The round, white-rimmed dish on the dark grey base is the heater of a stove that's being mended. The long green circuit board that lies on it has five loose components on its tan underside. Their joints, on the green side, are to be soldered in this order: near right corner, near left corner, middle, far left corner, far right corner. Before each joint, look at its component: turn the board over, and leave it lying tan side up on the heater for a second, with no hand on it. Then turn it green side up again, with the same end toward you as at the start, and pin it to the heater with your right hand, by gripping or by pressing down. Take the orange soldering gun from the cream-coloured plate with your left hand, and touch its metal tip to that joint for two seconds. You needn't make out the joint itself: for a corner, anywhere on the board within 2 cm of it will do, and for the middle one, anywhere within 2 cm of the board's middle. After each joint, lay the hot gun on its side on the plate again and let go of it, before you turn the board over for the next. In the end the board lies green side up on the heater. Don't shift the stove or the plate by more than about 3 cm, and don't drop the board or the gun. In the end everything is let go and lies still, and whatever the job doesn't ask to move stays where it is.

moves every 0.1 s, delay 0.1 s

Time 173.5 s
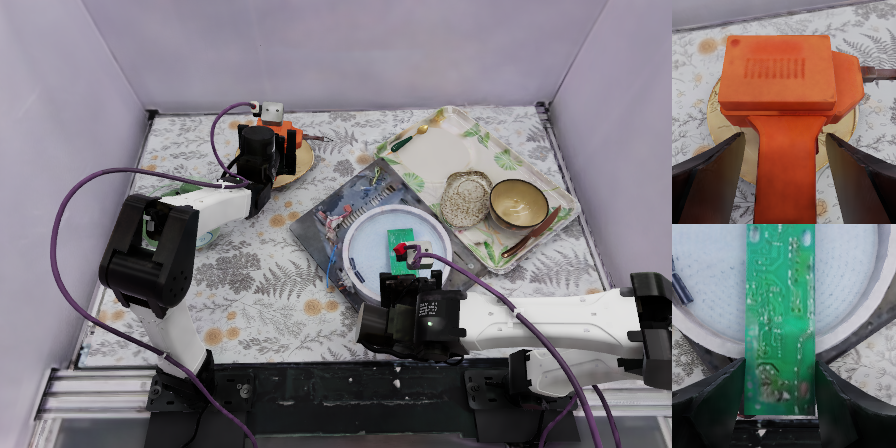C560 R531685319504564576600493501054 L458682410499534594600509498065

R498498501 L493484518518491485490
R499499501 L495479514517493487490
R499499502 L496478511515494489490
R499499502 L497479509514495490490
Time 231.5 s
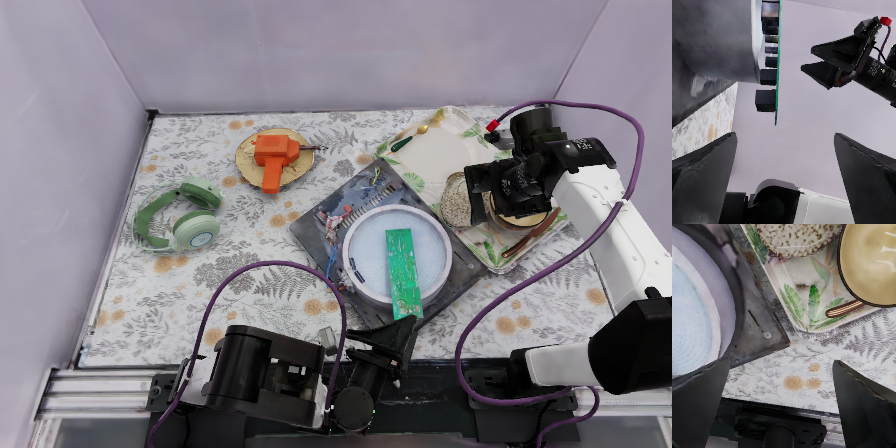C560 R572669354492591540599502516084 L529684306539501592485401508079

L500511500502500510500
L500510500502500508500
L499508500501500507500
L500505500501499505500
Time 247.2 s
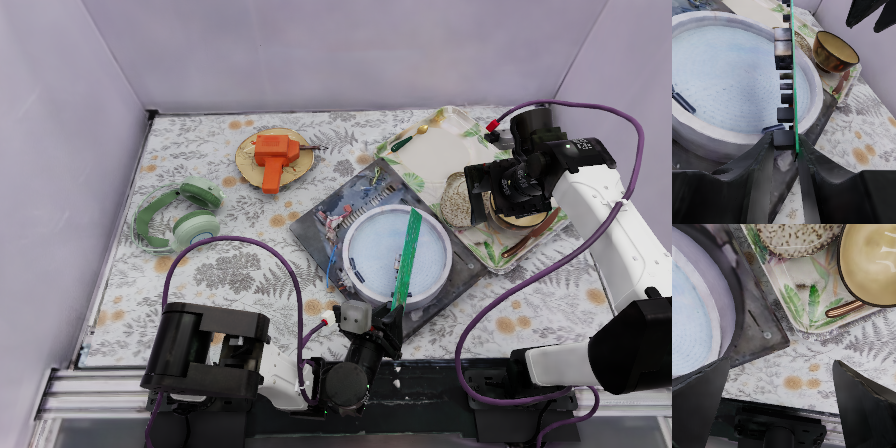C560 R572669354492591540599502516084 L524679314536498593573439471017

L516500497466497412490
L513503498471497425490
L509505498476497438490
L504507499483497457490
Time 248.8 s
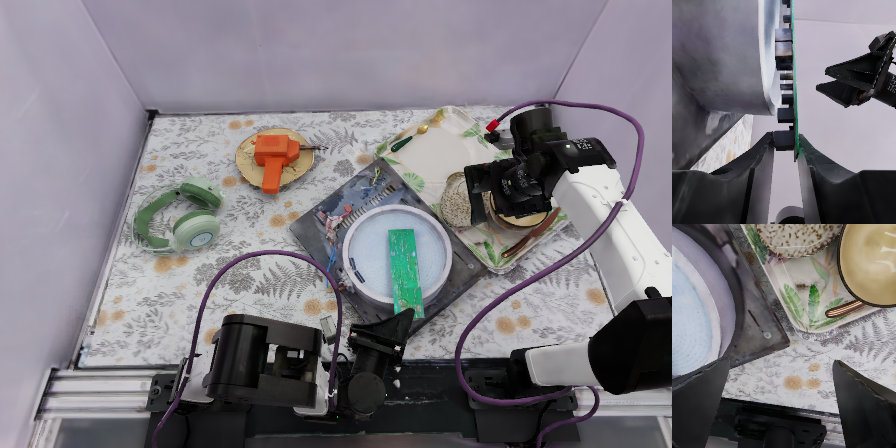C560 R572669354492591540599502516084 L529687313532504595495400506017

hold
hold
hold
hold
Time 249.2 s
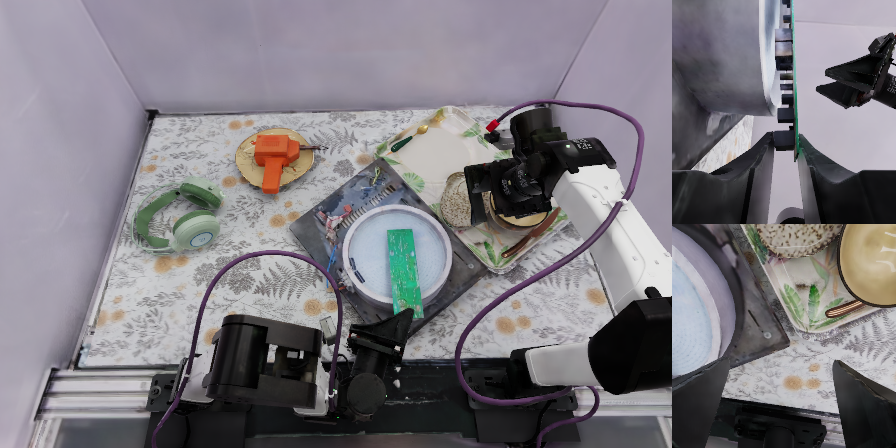C560 R572669354492591540599502516084 L529687313531504595495400506017

hold
L500500500500501500540
L500500500500501500540
L500500500500501500540
L500500500500501500527
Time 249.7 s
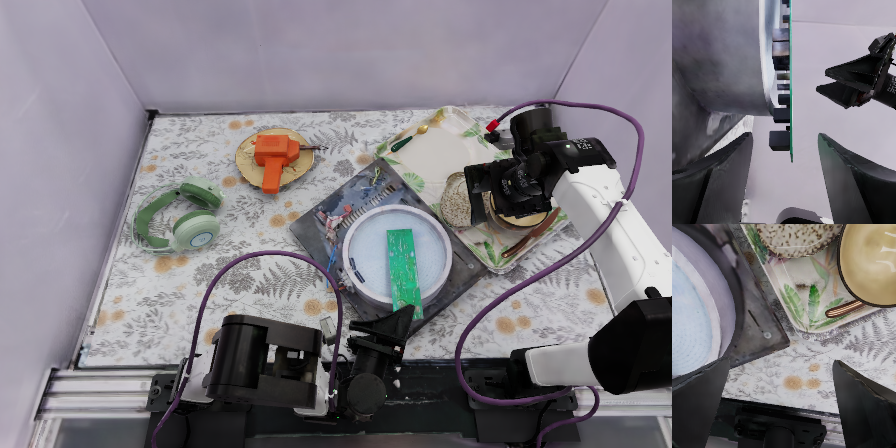C560 R572669354492591540599502516084 L529687313531504595495400506056

L500500500500501500523
L500500500500501500515
hold
hold
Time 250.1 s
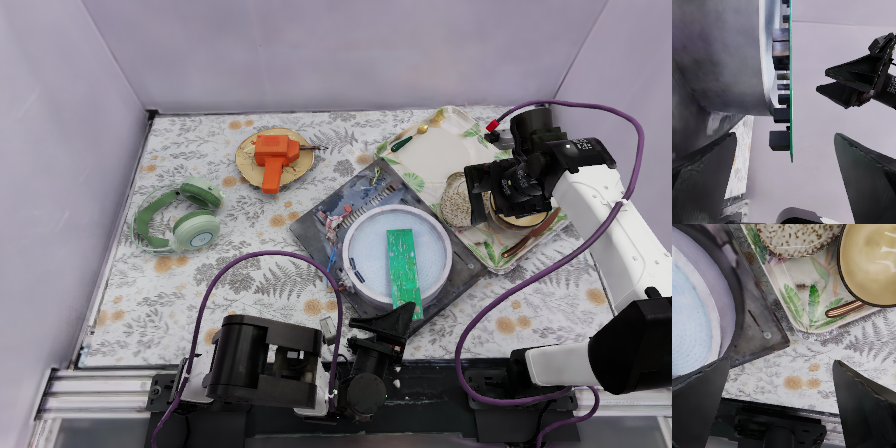C560 R572669354492591540599502516084 L529687313531504595495400506079

hold
hold
hold
hold
L499501497
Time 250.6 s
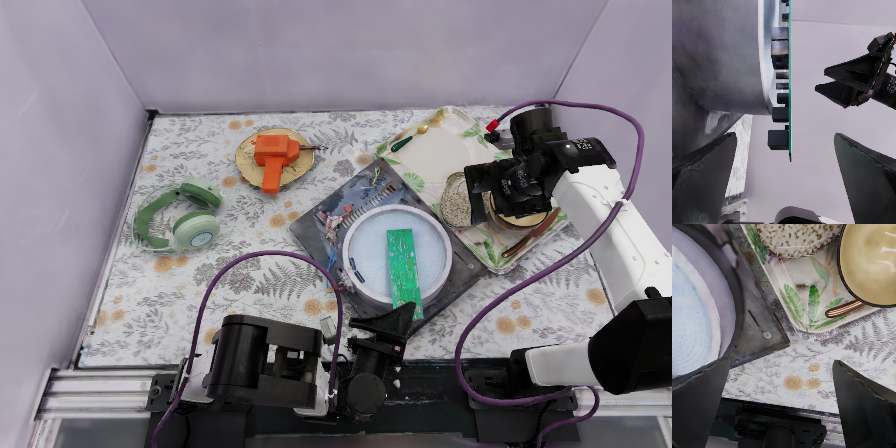C560 R572669354492591540599502516084 L529687313532504595495400506079

L499500494
L500500487501501501500
L501500481501502501500
L500500480501502501500
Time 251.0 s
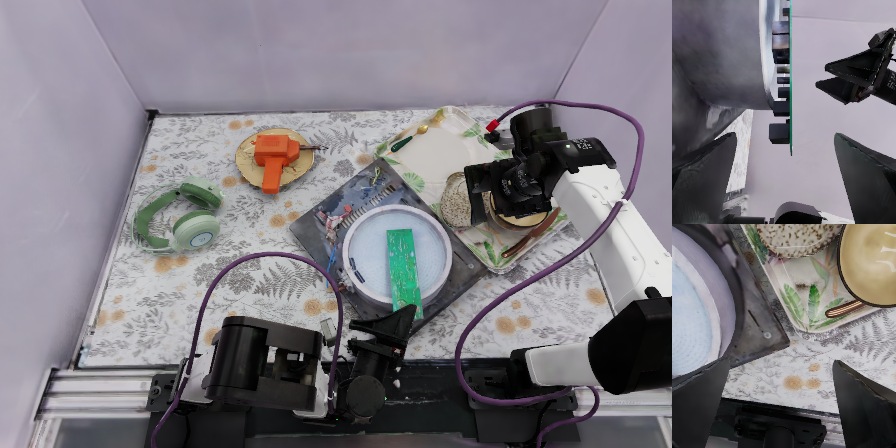C560 R572669354492591540599502516084 L530687310535504594494400506079

L498501483
L496501489
L495502493501498502500
L491489495
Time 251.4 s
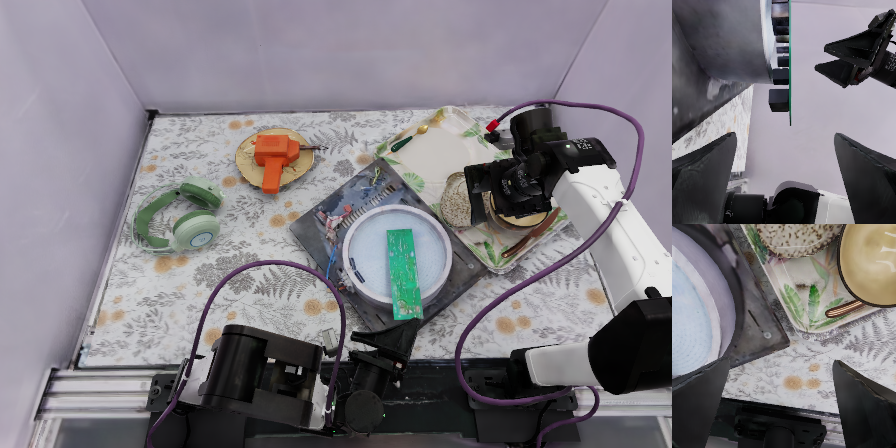C560 R572669354492591540599502516084 L530687305537504593494400506079

L486476496
L474453502501498504500
L466435507501498506500
L455448530502498517500
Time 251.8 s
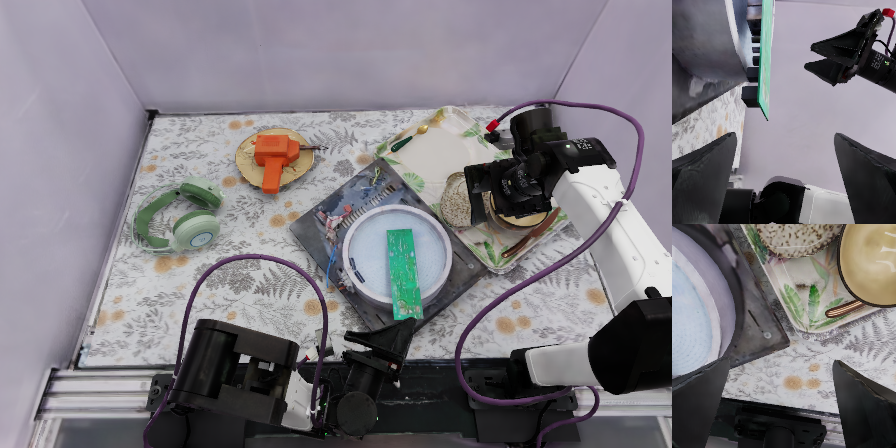C560 R572669354492591540599502516084 L525674305538503593493400506079

L450472549503499528500
R495500496502501499500 L449504566505500541500
R490500492503501499500 L453523570505503550500
R477501481506503499500 L458527565503507552500
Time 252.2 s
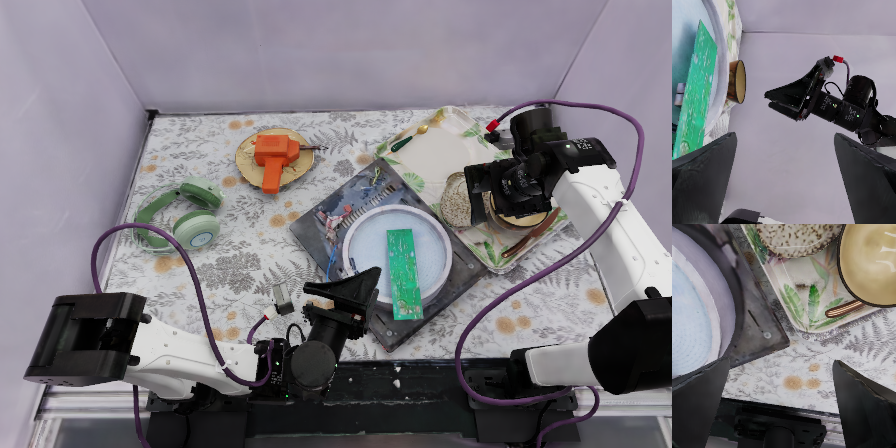C560 R572669354492591540599501516084 L507659324530506595507400504079

R466501471510504499500 L460525562501510551500
R459500464513507499500 L461524560500512549500
R458499464515509499500 L464521560499513548500
R459500467516513500500 L468516561499514545500
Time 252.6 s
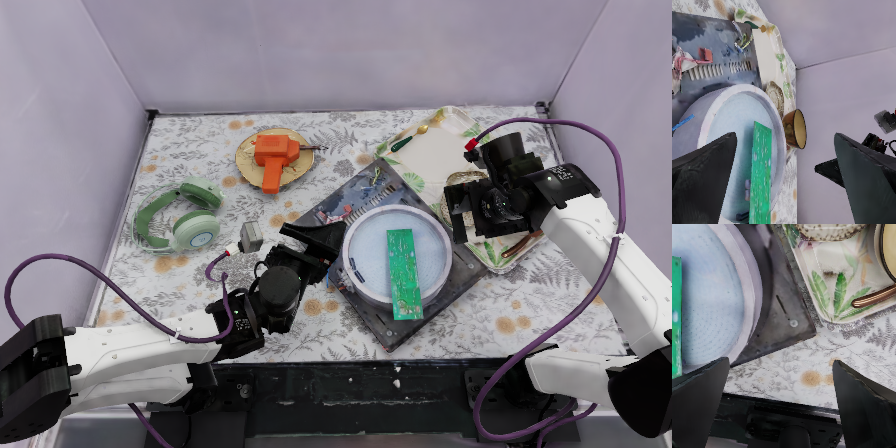C560 R559669342492588547598498520084 L489664347523518596548412505079

R461503469516515500500 L472509562500515542500
R463504470516516500500 L474511565500515540500
R464503470517517500500 L474515567501514540500
R467503470517518499500 L473514570502514539500
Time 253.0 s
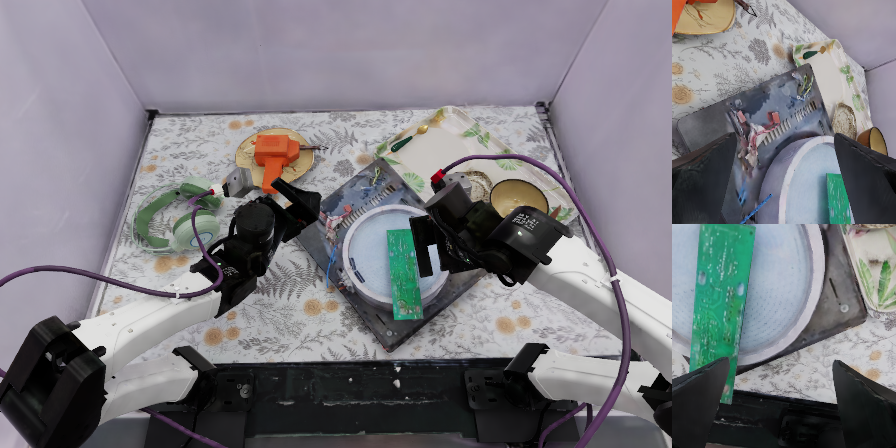C560 R542669330492581558598497518084 L476669368519531593577437505079

R469505469516519498500 L471511572504513538500
R476513476515519498500 L468507576506512537500
R479515483516518500500 L466505578508511537500
R491519495514515502500 L467504576508510535500
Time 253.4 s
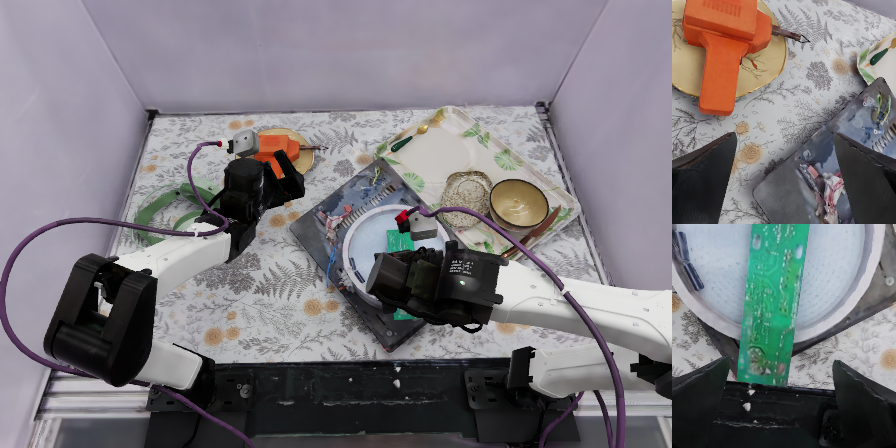C560 R530675318500576565599491510084 L464678390514540591595468500079

R500524502511512502500 L469503574509508533500
R507526507509508501500 L478504563509507525500
R507527506507505501500 L486506554509505519500
R504520506506503501500 L494504538508504511500
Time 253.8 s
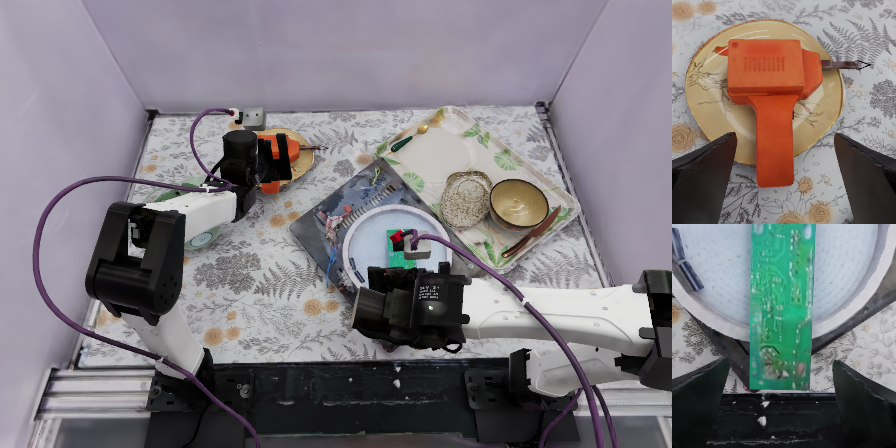C560 R530682317505572569600492501084 L456685407509542590600495493079

R502514506506502501500 L499500529508503506500
R502507506505502500500 L500490521508501503500
R503505505505502499500 L500483519508500501500
R505503505505502498500 L500480518508500500500
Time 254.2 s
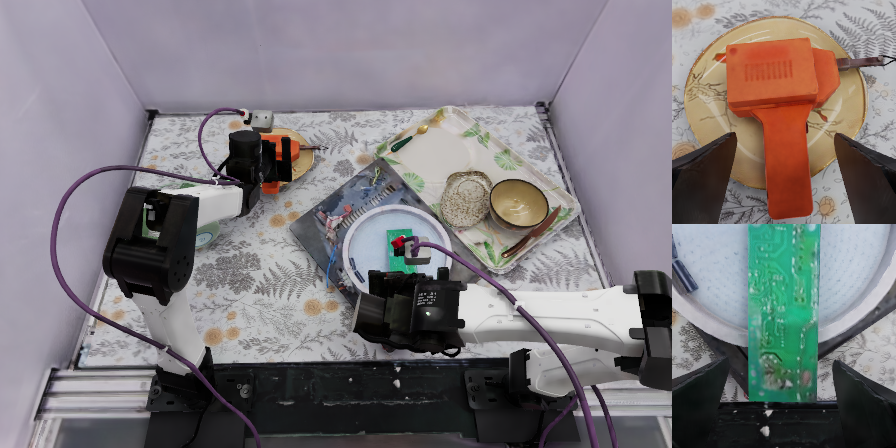C560 R529685317503572569600495500084 L456689410509542590600500490079

R506503504505501497500 L500481516508500499500
R506502504505501497500 L499484515507500499500
R507502504504501497500 L499486514506499499500
R506503504504502497500 L499488512505499499500
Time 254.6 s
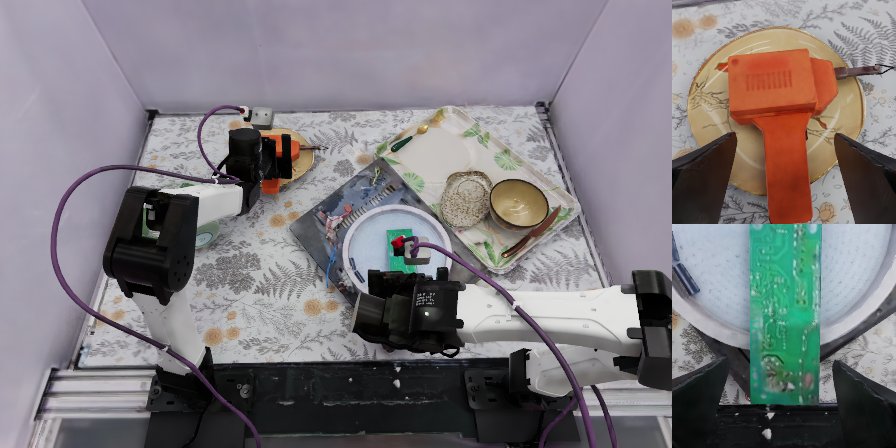C560 R529685318504571571600495499084 L457687412509539592599500490079

R505502502503501498500 L499492508504499500500
R503501501 L499497503
hold
L499502500
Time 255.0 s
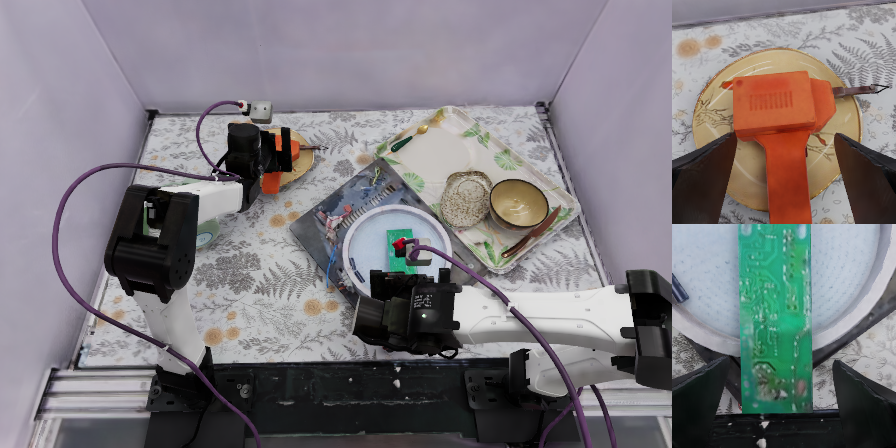C560 R531686319507569573600492498084 L457684414509535593599500490079

L499502499
L499502499
hold
R498499499499500500460 L498506498499500500505
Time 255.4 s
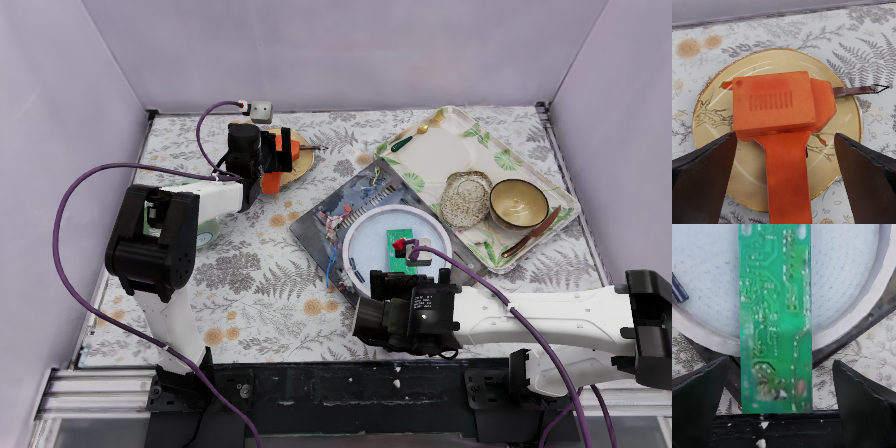C560 R530686319507568573600493498084 L457685414509536593599500490079

R496500499499500500460 L497511498499499500505
R496499499499500500466 L497521498
R497499499499500500486 L497530498498499501500
R497499499499500500486 L498536497
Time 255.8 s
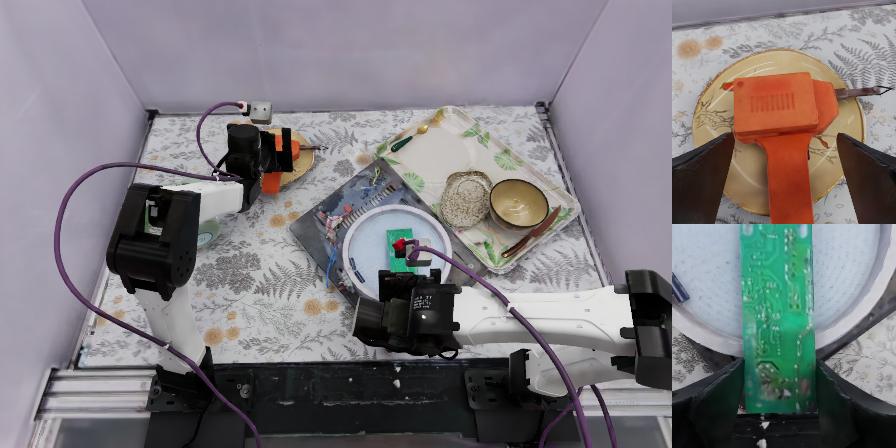C560 R530686319506568573600493498055 L456687416509535593600500490084

R497499499499500500486 L497538497497499501500
R497499500 L497533498
R497499500 L497526499
R497500500 L497519498
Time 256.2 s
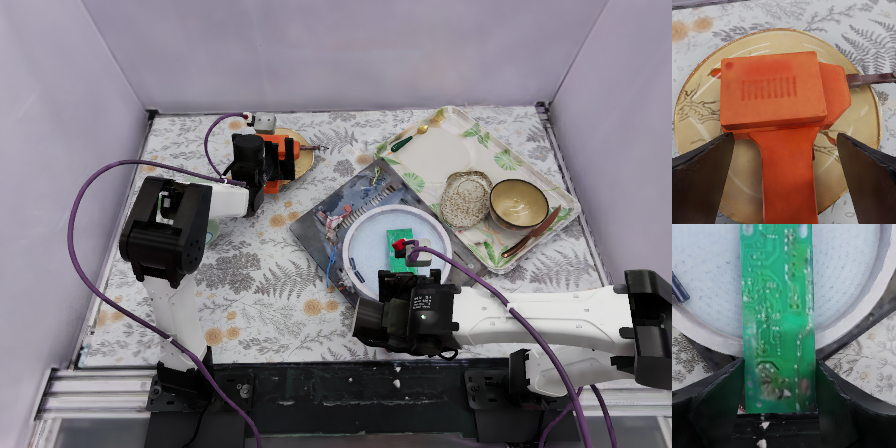C560 R530686319507568573600493498055 L456696416509537593600501491084

R497502499 L497515497
R498502499 L497510496
R498502499 L498507496
R499502499 L498507495
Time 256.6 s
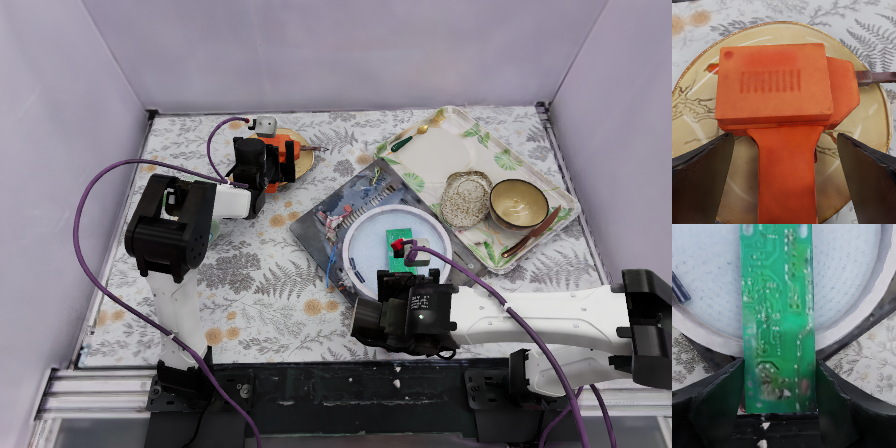C560 R530686319507568573600492498055 L456698417508537593600501491084

R498502499 L498507495
R499502499 L498507495
R498502499 L498507495
R498502499 L499507496
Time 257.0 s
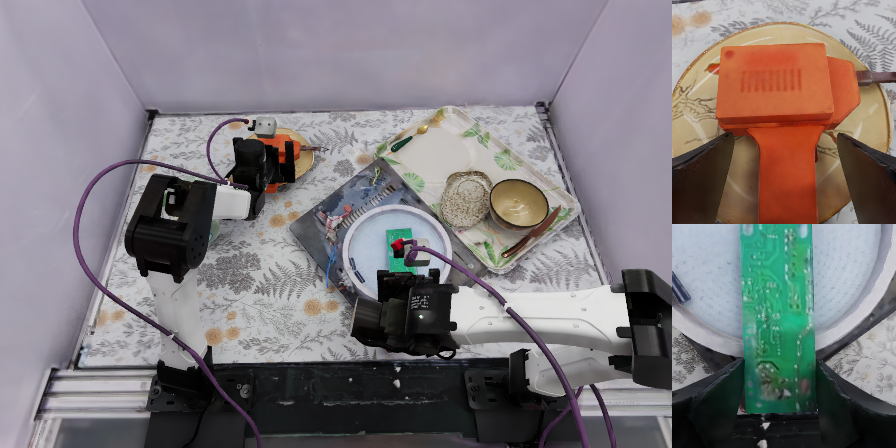C560 R530686319507568573600492498055 L456698416508536593600501491084

R498502499 L499505497
R499502499 L500503498
R499501499 L500502499
R499501499 L500501499
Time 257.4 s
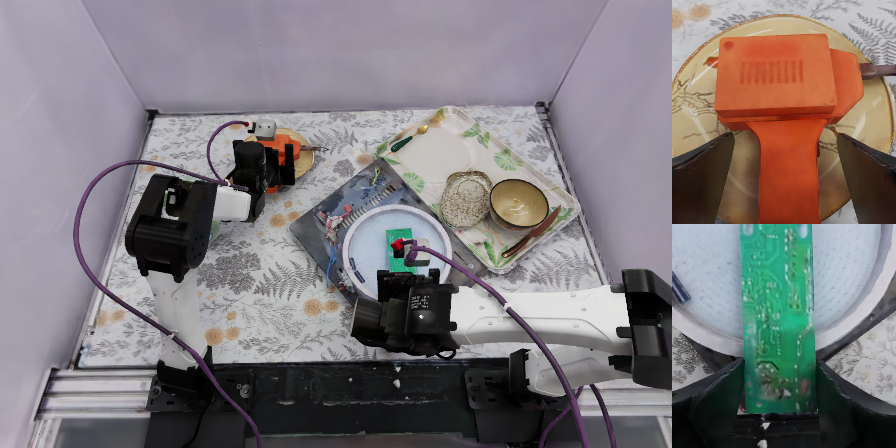C560 R530686319507568573600492498055 L456700416508537593600501491084

R499501499
R499501499
R499501499
R499501499
R499501499
R499501499 L500500500500500500460
L500500499500500500460
L500500499500500500460
